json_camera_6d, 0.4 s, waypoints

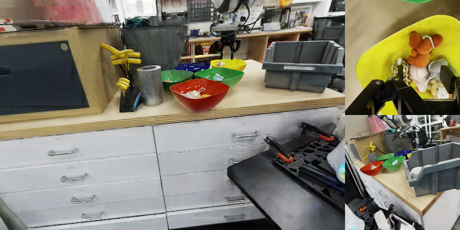R 308 -324 947, 10 88 47, -80 -21 56, 55. Camera 309, -8 -88 -48
{"arm": {"position": [0.308, -0.324, 0.947], "rotation": [-0.588, 0.431, -0.684, -0.803, -0.212, 0.557], "gripper": 0.055}}

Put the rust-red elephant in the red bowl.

{"arm": {"position": [0.305, -0.328, 0.953], "rotation": [-0.608, 0.416, -0.676, -0.790, -0.236, 0.566], "gripper": 0.055}}
